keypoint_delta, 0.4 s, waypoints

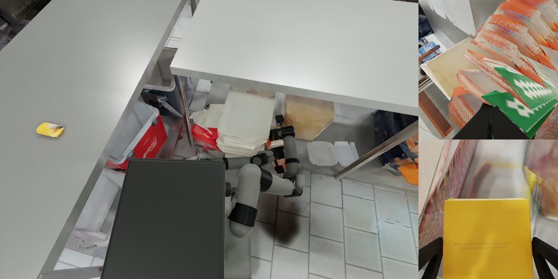R 391 1170 653, -7 90 43, 99 0 16, 87. L 397 1137 526, 67 58 47, -69 71 11, 0. Camera 1449, -2 88 47, 100 2 0

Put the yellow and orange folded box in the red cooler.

R500489500505501499496501498 L500501501502498499502498498
